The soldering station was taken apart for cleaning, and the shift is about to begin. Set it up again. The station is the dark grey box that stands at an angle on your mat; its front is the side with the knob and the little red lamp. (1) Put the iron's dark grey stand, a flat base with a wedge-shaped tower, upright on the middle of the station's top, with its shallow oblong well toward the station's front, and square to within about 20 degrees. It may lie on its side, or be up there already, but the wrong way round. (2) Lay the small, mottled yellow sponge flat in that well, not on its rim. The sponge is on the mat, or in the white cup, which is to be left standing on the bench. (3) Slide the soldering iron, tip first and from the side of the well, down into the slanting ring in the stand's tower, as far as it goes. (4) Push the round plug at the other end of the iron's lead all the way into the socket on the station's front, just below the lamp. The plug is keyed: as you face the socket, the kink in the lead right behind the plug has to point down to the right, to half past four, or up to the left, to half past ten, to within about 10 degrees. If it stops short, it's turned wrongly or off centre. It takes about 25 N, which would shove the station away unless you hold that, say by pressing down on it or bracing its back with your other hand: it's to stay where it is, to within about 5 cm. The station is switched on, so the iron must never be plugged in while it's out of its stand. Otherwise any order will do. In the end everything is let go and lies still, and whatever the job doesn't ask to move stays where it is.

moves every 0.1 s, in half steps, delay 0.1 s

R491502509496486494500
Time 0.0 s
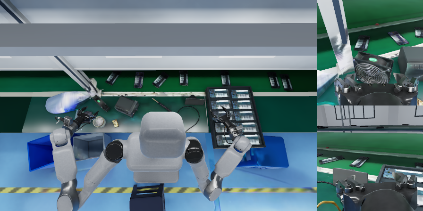C572 R603766334464528589592499538088e580768199 L379764331529558576594499465088e387728188

R482506521491472487500
R482508525489466485500
R482510523489468487500e600436530
R484510523489468487495e598428532
R482512521487466485495
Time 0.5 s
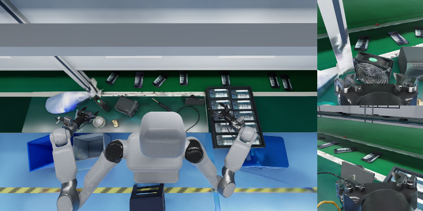C572 R597767340444541572577493563087e599758207 L379764331529558576594499465088e387728188

R484510523489468485495
R484510525489468485500
R484508525489468487500e575414562
R484506525489468487500e571406566
R486516521487468485500
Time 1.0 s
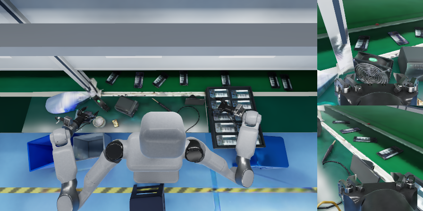C572 R592769345432553551555491583082e618742221 L379764331529558576594499465088e387728188

R484512523489468485500
R484508523489468485494
R484506525489468487494e535420593
R493504515494482494500e518444554
R497508510495484492500
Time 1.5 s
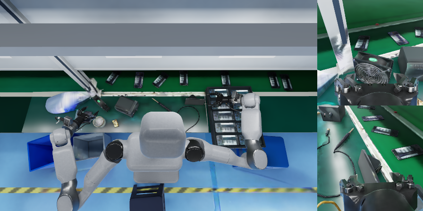C572 R587770351429565525529494596077e629723242 L379764331529558576594499465088e387728188

R493508512493480491500
R489502517495480492500
R497506508496490496500
R498504506496492496500
R496504506494490496500
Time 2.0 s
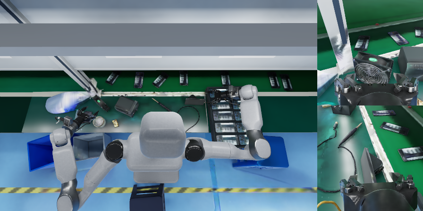C572 R585772354430571513515497599076e631715254 L379764331529558576594499465088e387728188

R493502510496488496500
R497504508496488496500
R495504508496488494500
R495504508496492496500
hold
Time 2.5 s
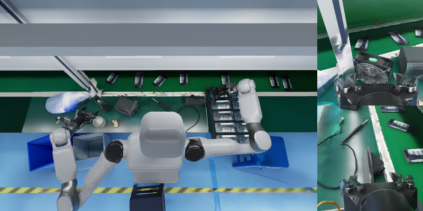C572 R584772356433574503504499600076e630710263 L379764331529558576594499465088e387728188

hold
hold
hold
hold
R492520495500500500482
R485538493500500500482
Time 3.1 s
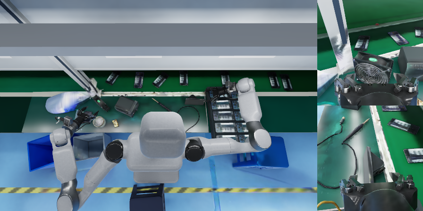C572 R583773356433574503504500600074e630709264 L379764331529558576594499465088e387728188

R485536489498498500488
R487528491498500498478
R488524493500500498480
R489522491500500500487
R490520493
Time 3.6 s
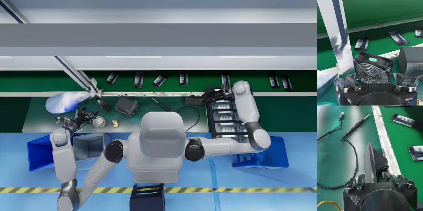C572 R580780355434575502504500600041e630709264 L379764331529558576594499465088e387728188

R492514493
R495508490500500500478
R499504490500500500478
R499502490500500500486
R499500490500500500480
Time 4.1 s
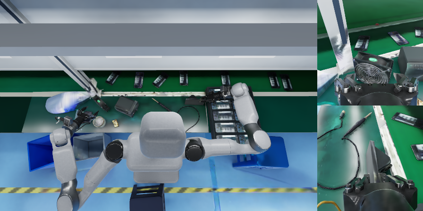C572 R579783352433575503504500600019e631711262 L379764331529558576594499465088e387728188

R499500488500500500482
R499500492500500500489
R498500496500500500489
R498500498500500500489
hold
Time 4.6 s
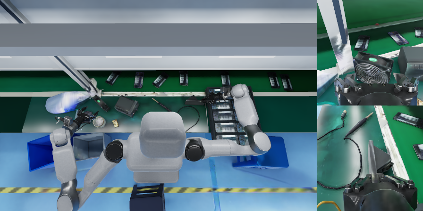C572 R579783351433574503504500600012e631712260 L379764331529558576594499465088e386728188

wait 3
R492464501512492497490 L528480504502506500500
R484430501524484496490 L556460506502512498500
R479432506524486500490 L554464508502512498500e490456501
R481460507516490499490 L535480509502508500500e490444499
R486476503512492499490 L526496502500506502500
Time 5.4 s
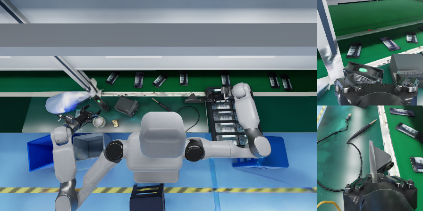C572 R577774350435576506496488599011e631714256 L387758332535556575591499459088e385724189

R486472505514492499490 L528492504502508500500
R486472505514492499490 L528488506502506498500e492462503
R487476507512492501490 L524490506500504500500e494452504
R485482507512494501490 L524498502498506502500
R481486507514494499490 L528496506500506500500
